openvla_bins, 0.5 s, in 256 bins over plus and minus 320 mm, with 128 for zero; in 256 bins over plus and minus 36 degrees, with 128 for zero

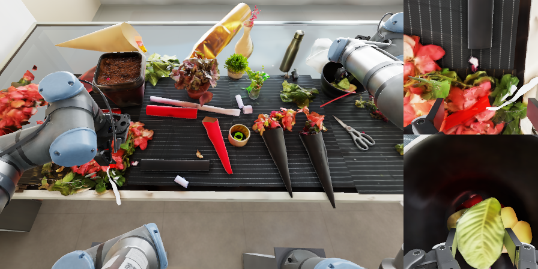R 660 -250 901, 9 33 94, 98 -18 -3, 56. L -293 56 667, 1 51 86, -1 86 -51, 88. Camera 744, -1 -50 -86

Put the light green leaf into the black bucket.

128 127 125 128 128 128 193 128 128 128 128 128 128 255
